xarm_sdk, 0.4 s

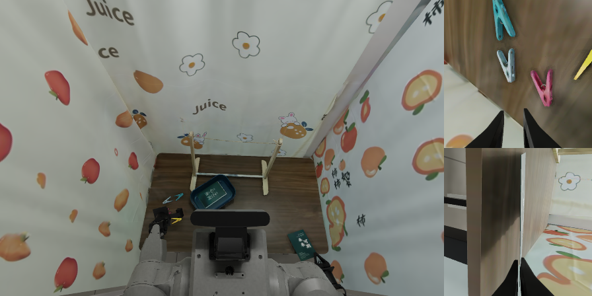R 121 -445 45, 90 19 -39, 38 9 92, 2. L 317 336 93, 56 15 -82, -79 -22 -58, 18. Camera 45 13 1304, 47 2 -88, 2 -100 -1
right.set_servo_cartesian([121.3, -445.3, 45.3, 112.8, 0.4, 102.1])
right.set_gripper_position(23)
left.set_servo_cartesian([317.3, 335.8, 93.3, -144.7, -0.4, -74.6])
left.set_gripper_position(175)

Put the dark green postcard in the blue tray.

right.set_servo_cartesian([142.8, -436.0, 85.5, 117.0, 0.6, 102.7])
right.set_gripper_position(0)
left.set_gripper_position(180)
